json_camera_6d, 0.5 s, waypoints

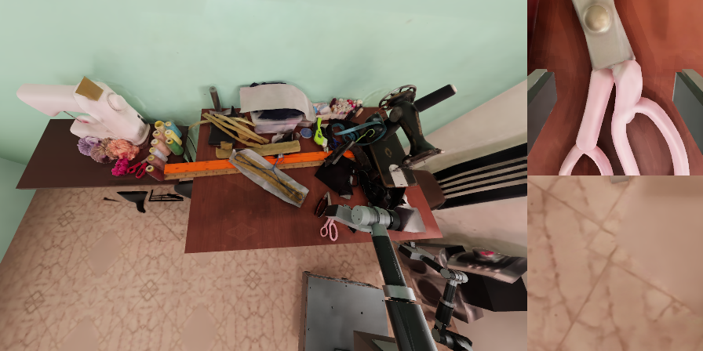R 1014 500 1094, 4 -13 99, 99 17 -2, 82. L 320 192 663, -1 27 96, 92 38 -10, 46. Base. Head 20 24. Camera 715, 5 -36 -93
{"right": {"position": [1.014, 0.500, 1.094], "rotation": [0.161, -0.978, -0.135, 0.986, 0.165, -0.021], "gripper": 0.082}, "left": {"position": [0.320, 0.192, 0.663], "rotation": [0.388, -0.887, 0.249, 0.922, 0.376, -0.095], "gripper": 0.046}, "base": [0.000, 0.000, 0.000], "head": [0.354, 0.419]}

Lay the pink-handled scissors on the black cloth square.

{"right": {"position": [1.014, 0.500, 1.095], "rotation": [0.160, -0.978, -0.136, 0.986, 0.165, -0.022], "gripper": 0.082}, "left": {"position": [0.320, 0.202, 0.690], "rotation": [0.385, -0.889, 0.249, 0.923, 0.373, -0.095], "gripper": 0.040}, "base": [0.000, 0.000, 0.000], "head": [0.352, 0.419]}
